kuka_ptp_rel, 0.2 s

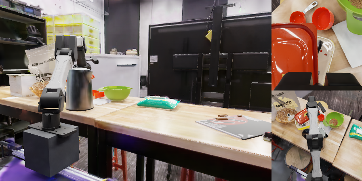R joints 30 136 143 -73 1 61, 440 295 147, 37 18 -91, -45 -82 -35, 1. Camera -469 -600 252, 88 45 -14, 46 -89 2

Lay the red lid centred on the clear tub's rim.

PTP_REL {A1 0.61, A2 1.19, A3 2.29, A4 -1.08, A5 0.15, A6 0.33}
GRIP(0.0)
